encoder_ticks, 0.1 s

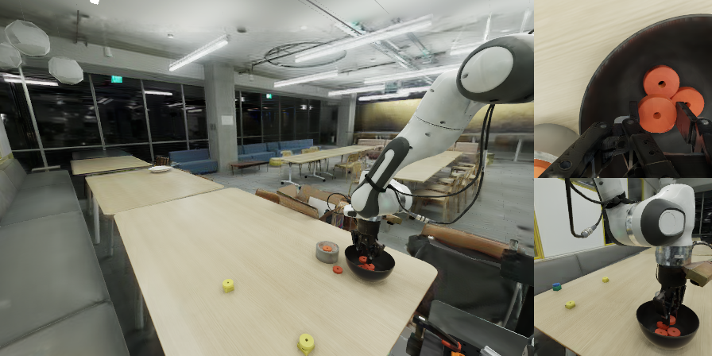R joints -17 14 -9 -141 5 156 -99, 429 -209 47, 0 0 -100, -93 36 0, 35. Camera 168 558 547, 70 -68 -24, -70 -72 -1
1860,2207,1947,440,2109,3818,922,35

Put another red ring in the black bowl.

1856,2209,1950,442,2108,3817,923,0
